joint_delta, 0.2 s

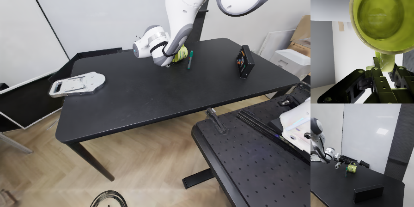R joints 47 69 -22 -73 -58 101 136, 692 118 120, 37 -92 -17, 93 37 0, 18. Camera -55 535 457, 65 -21 -73, -32 -95 -2

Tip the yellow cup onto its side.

R497500504498503505500485
